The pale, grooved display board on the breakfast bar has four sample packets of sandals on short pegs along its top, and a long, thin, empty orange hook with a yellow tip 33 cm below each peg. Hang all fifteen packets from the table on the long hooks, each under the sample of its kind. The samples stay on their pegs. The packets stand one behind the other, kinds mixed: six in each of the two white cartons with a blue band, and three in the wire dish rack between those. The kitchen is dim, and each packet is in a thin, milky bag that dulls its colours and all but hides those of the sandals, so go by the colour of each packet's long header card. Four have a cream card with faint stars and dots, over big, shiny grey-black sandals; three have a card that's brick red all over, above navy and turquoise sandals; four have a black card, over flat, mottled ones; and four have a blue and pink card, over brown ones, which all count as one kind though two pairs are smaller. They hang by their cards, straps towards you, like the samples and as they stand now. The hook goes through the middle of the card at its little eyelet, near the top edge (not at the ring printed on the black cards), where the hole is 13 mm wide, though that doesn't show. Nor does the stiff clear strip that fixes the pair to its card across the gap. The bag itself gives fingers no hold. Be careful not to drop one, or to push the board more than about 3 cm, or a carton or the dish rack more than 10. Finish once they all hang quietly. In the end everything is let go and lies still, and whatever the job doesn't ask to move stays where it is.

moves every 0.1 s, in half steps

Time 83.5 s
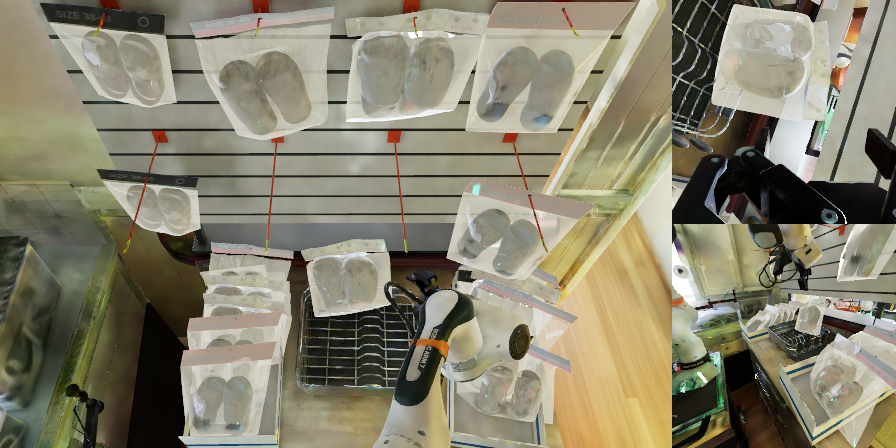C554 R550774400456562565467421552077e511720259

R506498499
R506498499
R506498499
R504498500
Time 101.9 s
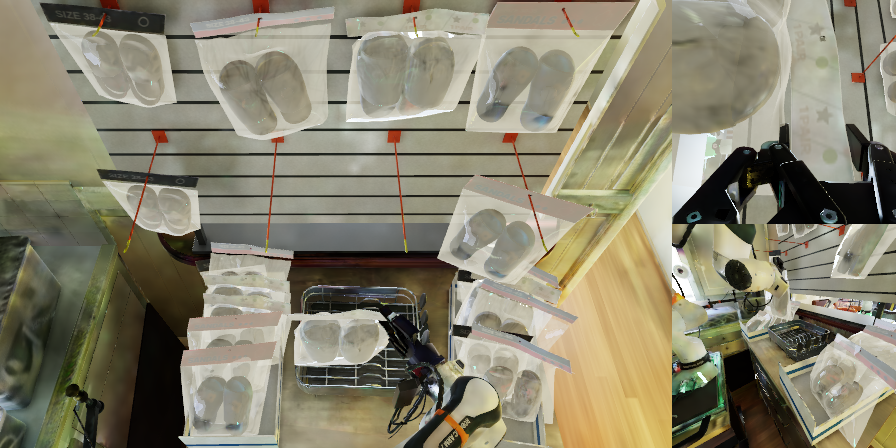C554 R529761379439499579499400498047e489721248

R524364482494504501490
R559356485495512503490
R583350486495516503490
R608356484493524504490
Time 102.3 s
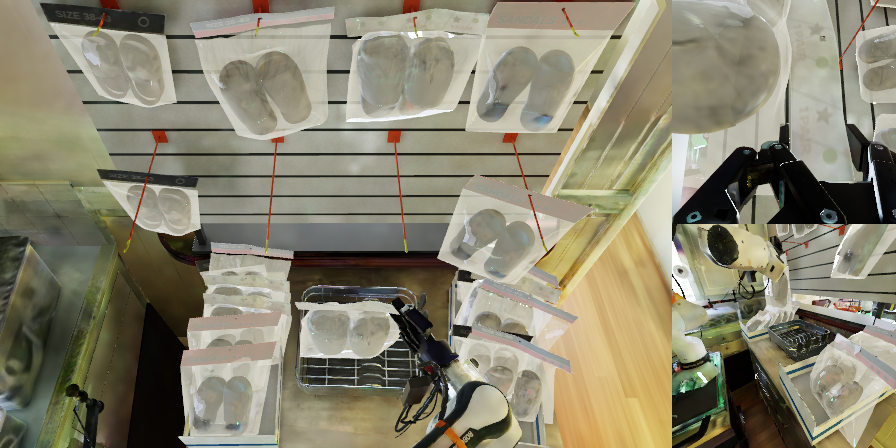C554 R536746376443497582500400497047e485722244

R622364487492528503490
R632370488492532503490
R636370491492534503490
R597398496492524503490
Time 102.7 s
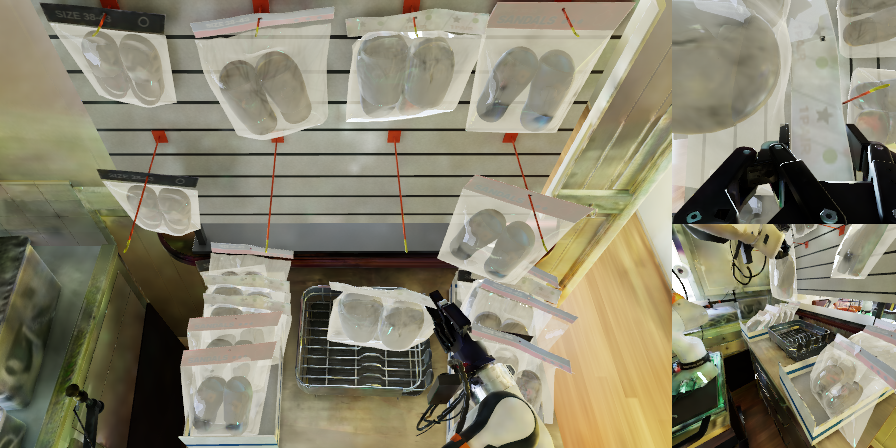C554 R554732373456497590500400497047e485722244

R559426503492514503490
R530450510493506504490
R518462514493504504490
R517464513493504504490
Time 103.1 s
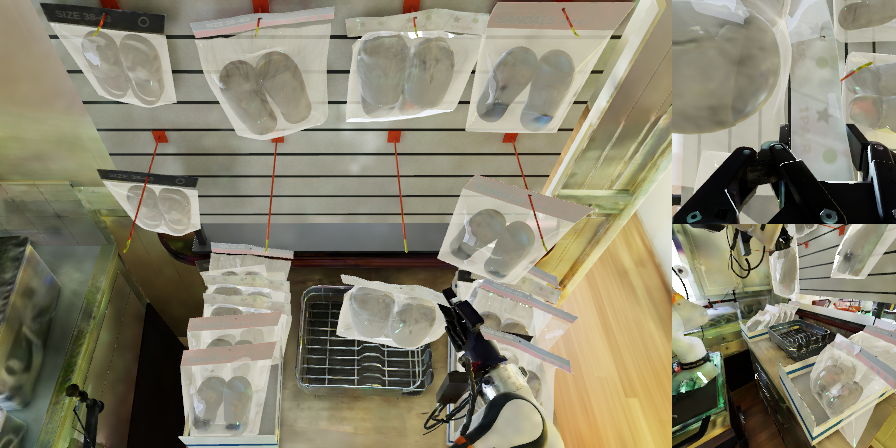C554 R558728372460498591501400498047e485722245

R512464511495504503490
R505470508
R501480506
R498492504
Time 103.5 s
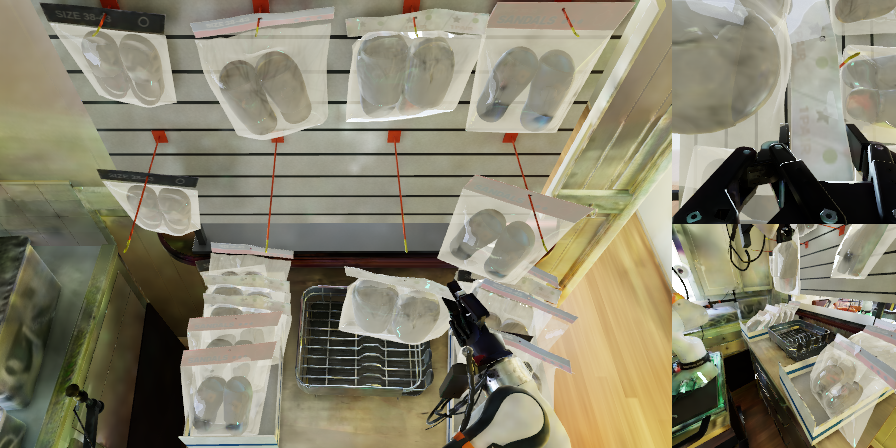C554 R560724373461499592502400500047e485722245

hold
hold
hold
hold
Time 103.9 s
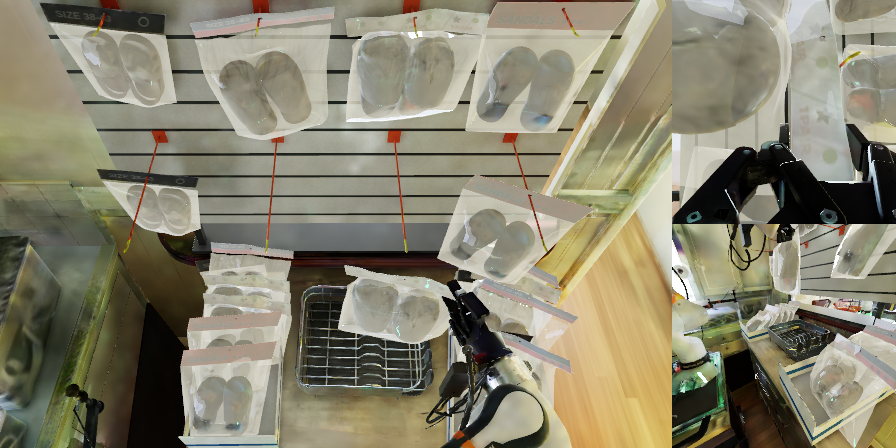C554 R560724374461499592502400500047e486722245

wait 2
R502482503
R505462511
R508436521
R510416531
R508432532
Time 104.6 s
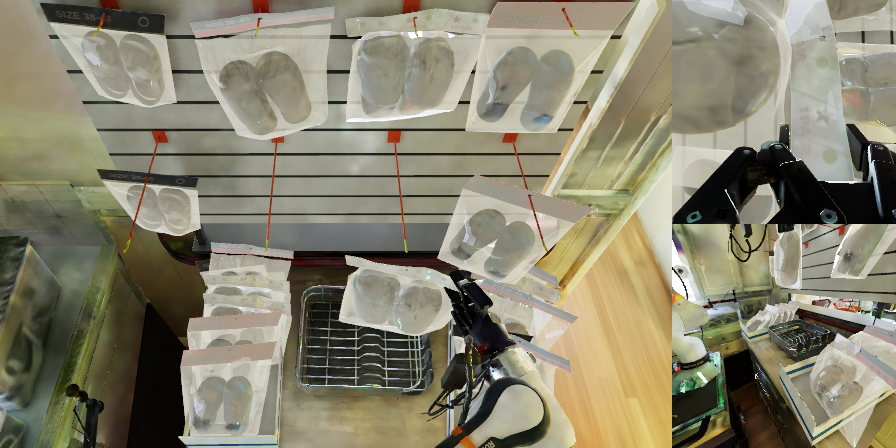C554 R560716376462499592502400499047e487722246

R506456532
R505478527
R504490526
R504494518
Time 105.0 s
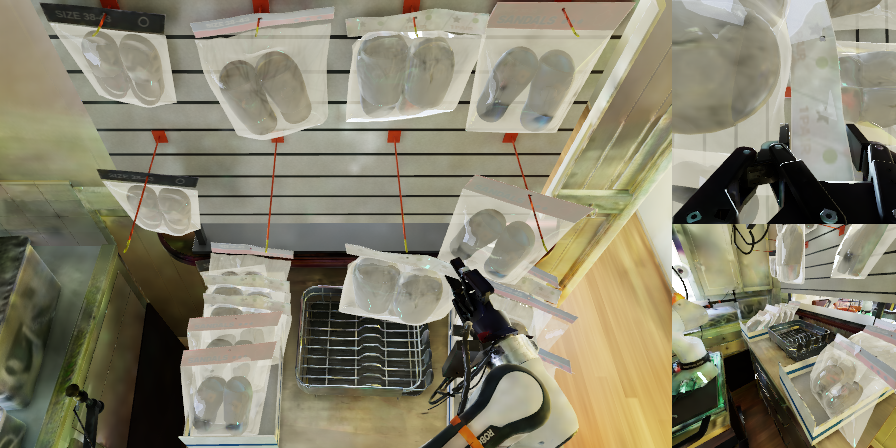C554 R560712379461499592502400500047e488721247

R504494514
R505494508
R505494504
R505496504
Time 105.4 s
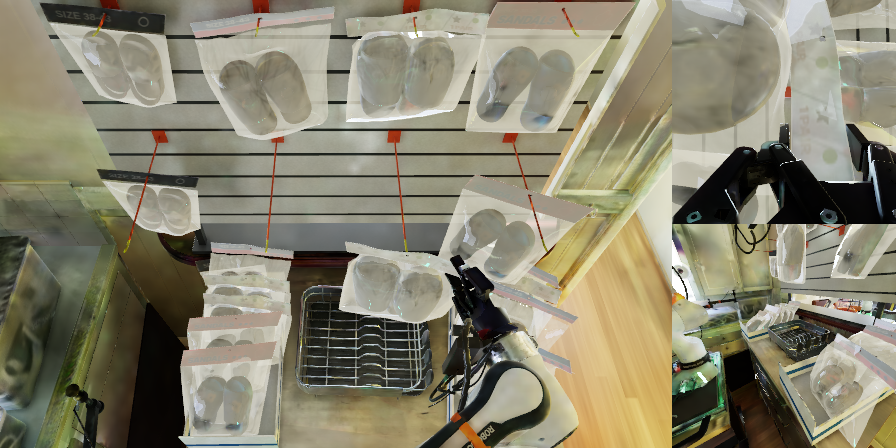C554 R560711380461499592502400500047e489721248

R505496504
R502498503
R502498503
hold
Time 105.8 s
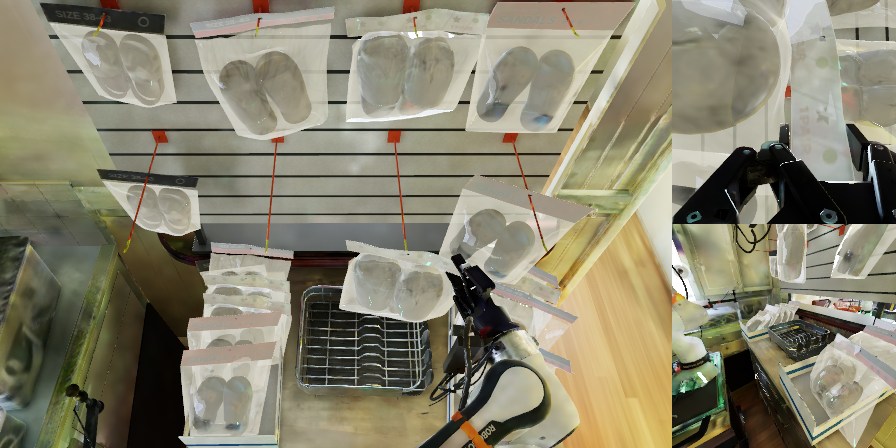C554 R560711381461499592502400500047e490721248

hold
hold
R499500503
R497500507
R495500515
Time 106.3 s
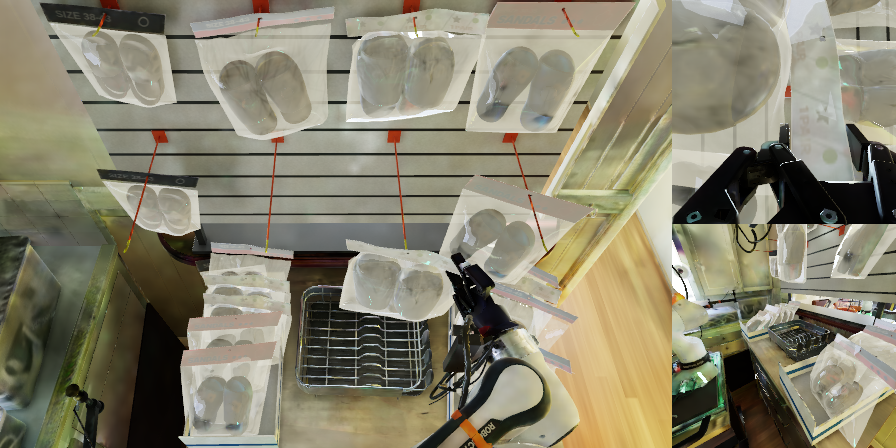C554 R560711381461499592502400500047e490721248

R494500518
R495498515
R498498515
R498498515
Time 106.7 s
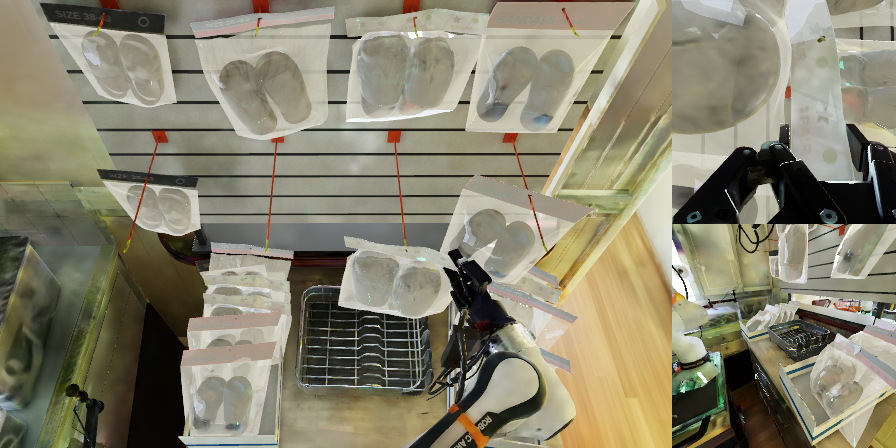C554 R559711384461500592502400501047e490721249

R500498514
R500500514
R501502516
R502502515
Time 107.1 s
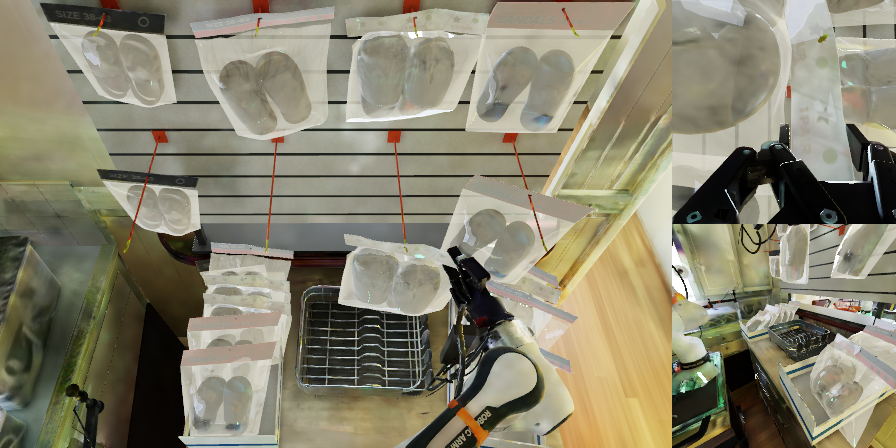C554 R559712386461501592502400501047e491720250

R502500511
R501498506
R499496503
R499494503
